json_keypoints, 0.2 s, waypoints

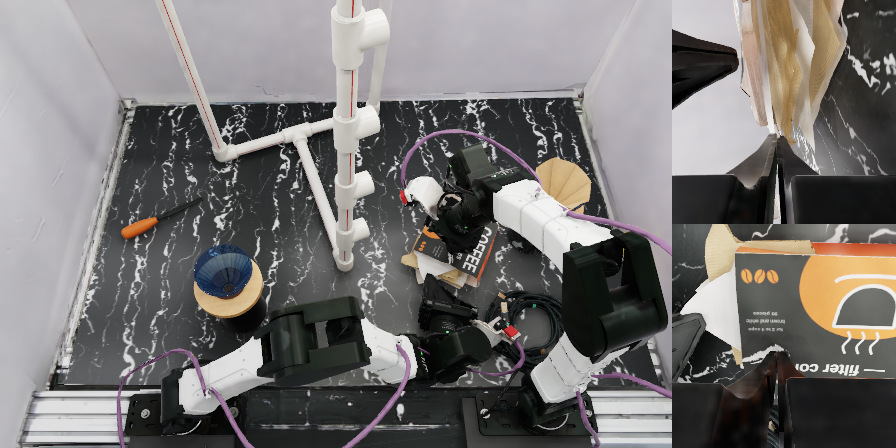R 301 -180 77, 15 33 -93, 90 -44 0, 0. L 241 -145 45, 95 -22 -22, -21 7 -98, 1. Camera -171 20 976, 50 2 -86, 1 -100 -2
{"right": {"points": [282.7, -219.3, 189.5, 292.0, -175.9, 77.5, 310.0, -184.6, 77.4]}, "left": {"points": [127.1, -118.9, 71.3, 238.9, -144.7, 34.8, 243.3, -146.1, 55.2]}}

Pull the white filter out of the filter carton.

{"right": {"points": [282.7, -219.3, 189.6, 292.0, -176.0, 77.7, 310.0, -184.7, 77.6]}, "left": {"points": [114.7, -113.4, 82.4, 226.6, -139.0, 45.9, 230.8, -140.6, 65.4]}}
